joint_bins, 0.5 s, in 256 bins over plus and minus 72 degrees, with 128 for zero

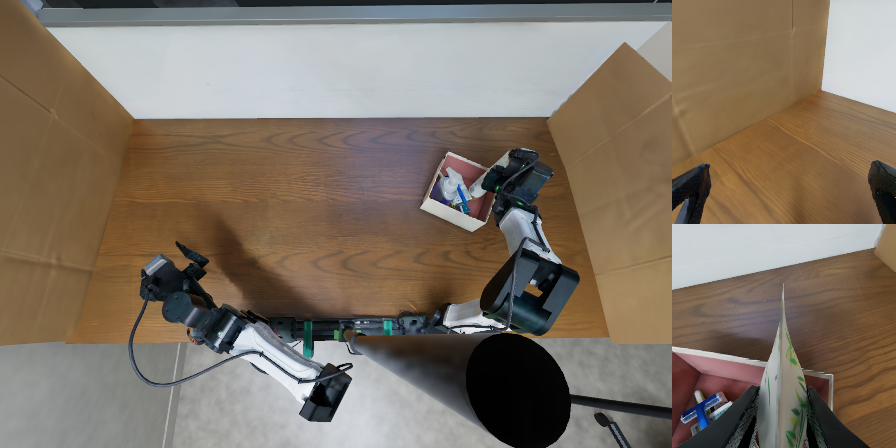R joints -27 96 59 4 -7 -3, 438 -451 169, 79 -27 -55, -32 -95 0, 26. L joints 58 17 13 -1 15 1, 167 447 237, 71 70 -9, 70 -71 0, 92. Camera 21 39 903, 33 -1 -95, -1 -100 0

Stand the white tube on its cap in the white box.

128 128 127 129 128 128 156 128 128 128 128 128 128 255
